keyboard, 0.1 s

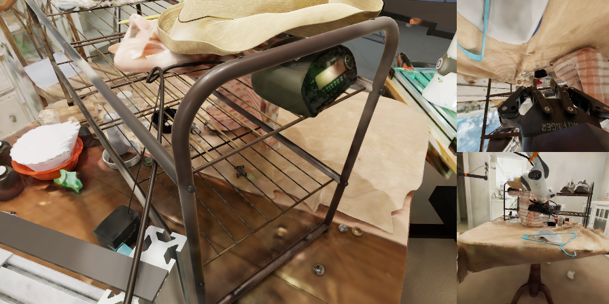R 28 345 855, -63 65 -42, 47 -11 -87, 38. Camera 496, 0 64 77, 100 0 0

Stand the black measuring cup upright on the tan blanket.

> a12 f5 s6 j2 x4
